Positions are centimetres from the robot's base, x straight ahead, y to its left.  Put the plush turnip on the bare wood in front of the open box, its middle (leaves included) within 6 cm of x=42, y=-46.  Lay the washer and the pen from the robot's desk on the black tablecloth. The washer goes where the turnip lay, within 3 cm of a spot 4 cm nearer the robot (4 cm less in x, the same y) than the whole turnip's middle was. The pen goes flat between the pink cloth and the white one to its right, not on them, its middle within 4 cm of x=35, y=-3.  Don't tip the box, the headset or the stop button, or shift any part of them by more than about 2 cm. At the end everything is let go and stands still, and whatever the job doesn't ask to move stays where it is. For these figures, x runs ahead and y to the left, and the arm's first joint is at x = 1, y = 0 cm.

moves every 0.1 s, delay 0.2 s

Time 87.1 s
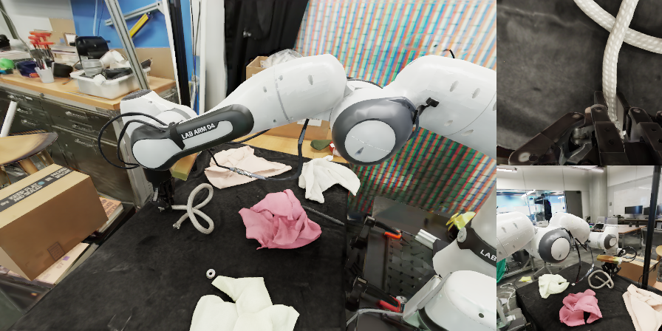C534 R444634385505600500496500400012e553543354

R499500490500490499490
R497500488500489500490
R497500489500489500490
R497500489500489500490
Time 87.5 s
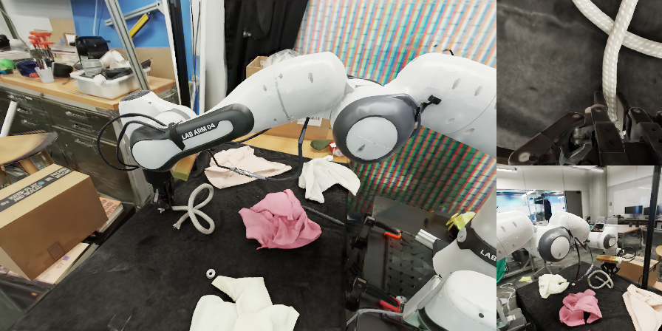C534 R444634383506600500502500400012e553542354

R497501489500489500490
R496501490500490500490
R497501493500492500490
R497501495500495501490
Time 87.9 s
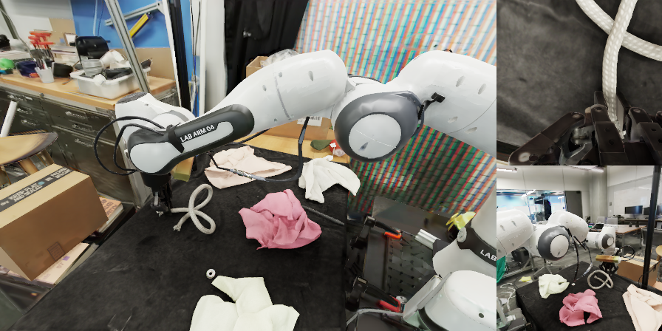C534 R444634380506600501511500401012e553540353

R498501497500497501490
R498501498
R498501498e499504498
R498501499
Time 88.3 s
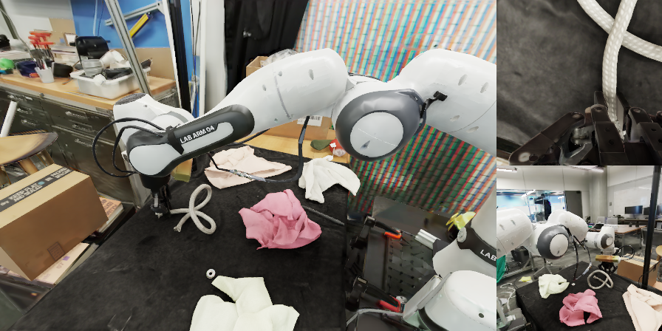C534 R444634379506600501514500401012e553540352

R498501499
R498501499
R498501499
R498501499
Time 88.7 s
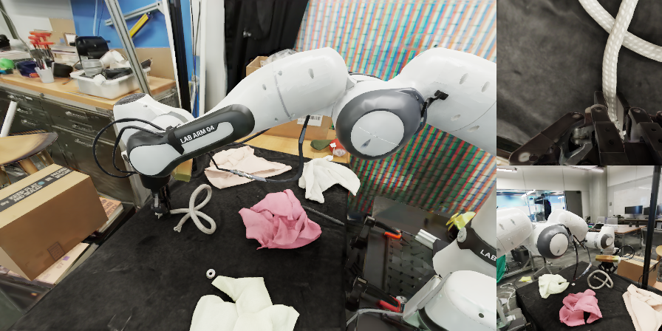C534 R444634379505600501516500401012e553539352

R498501499
R498501499
R498501500
hold
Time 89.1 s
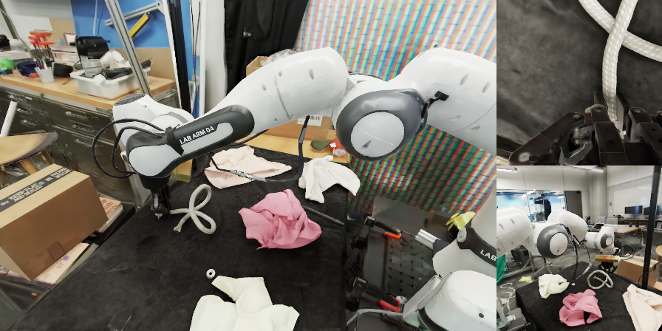C534 R443634379505600501516500401012e553539352

hold
hold
R499501501500500500525
R499501501500500500525
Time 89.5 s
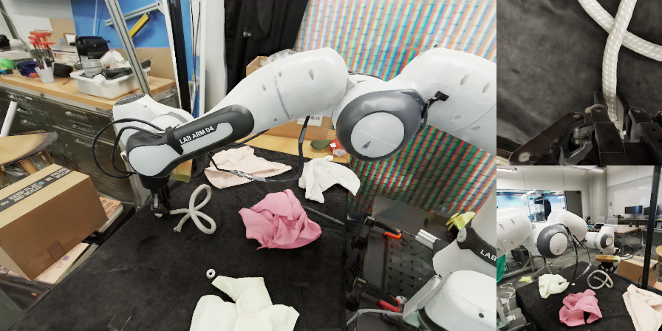C534 R443634379505600501516500401012e553539352

R499501501500500500524
R499501501500500500515
R499500500500500500505
hold
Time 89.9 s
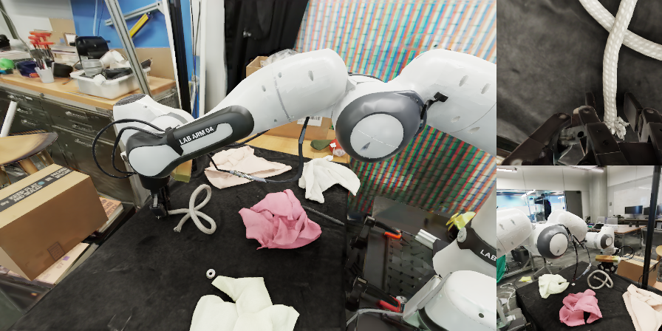C534 R443635379505600501516500401037e553540352

hold
hold
R502499500
R502499500
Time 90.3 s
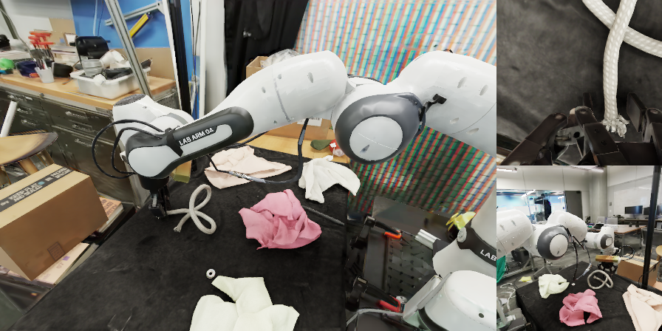C534 R442635379505600501516500401036e553540352

R502499500
R502499500
R502487500
R502475500
R503455500500500499510
R504437498500500499510
R507424496500500499526
R511420493500500499518
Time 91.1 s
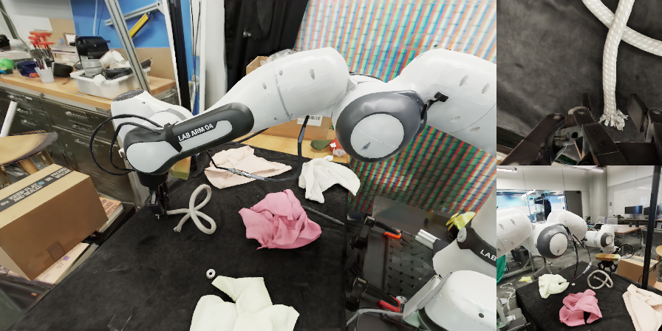C534 R442630379504600501516500401043e553538352

R515421491499500498535
R518424489499500498526
R516446491499500498517
R514468493499500498508
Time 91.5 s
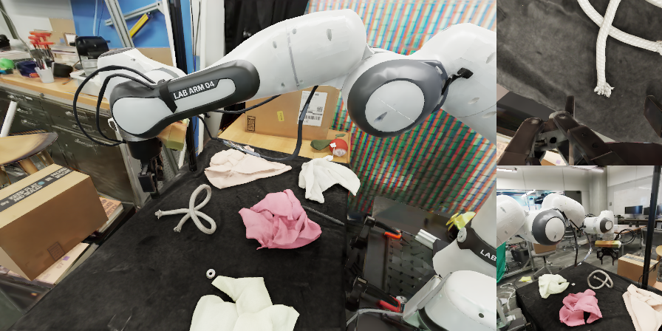C534 R442606378504600501516501401076e555527351

R513487494
R511497495
R509498496
R507495497
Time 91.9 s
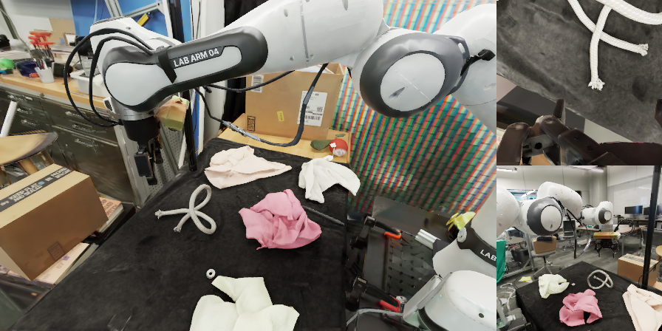C534 R444599377505600501516500401084e556520350

R506493497
R505496497
R504500498
R502504499
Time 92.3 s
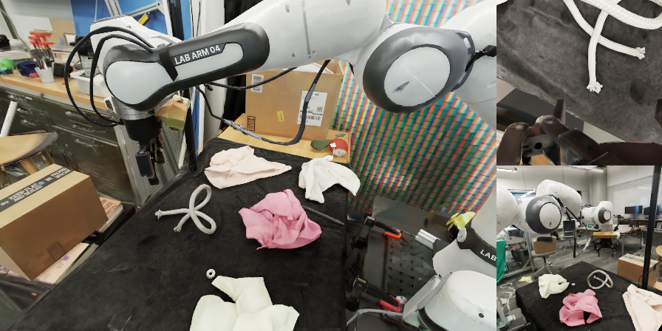C534 R445597377505600501517500401084e557518350

R500505501
R498504501
R497502501
R497500500
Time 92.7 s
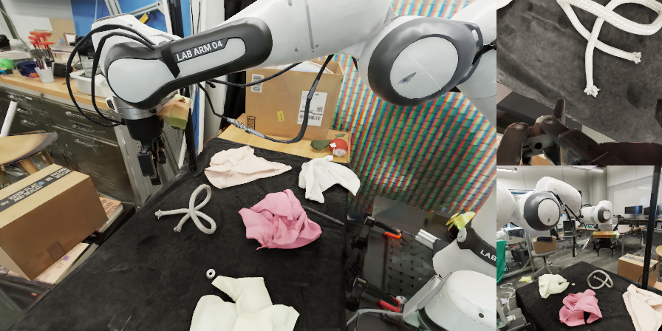C534 R446598376506600501517500401084e557516350

R497500500
R498500500
hold
hold
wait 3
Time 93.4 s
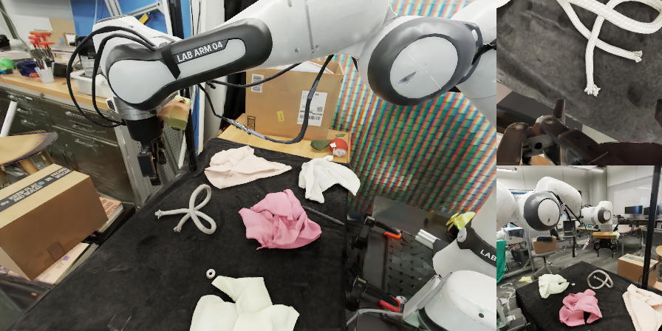C534 R445598376505600501516500401084e557517350

hold
hold
hold
hold
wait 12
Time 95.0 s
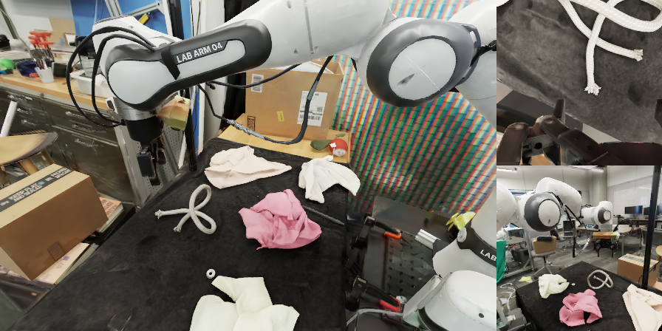C534 R445598376505600501516500401084e557517350

hold
hold
hold
hold
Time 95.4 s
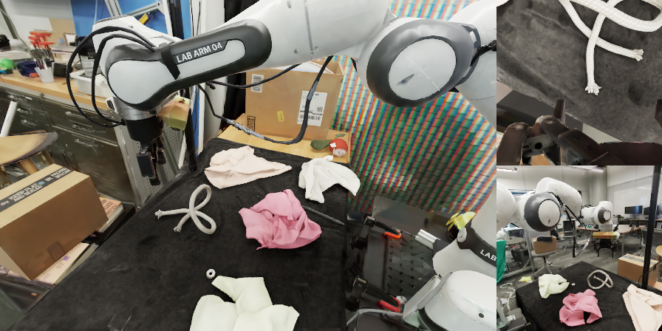C534 R445598377505600501516500401084e557517350

done
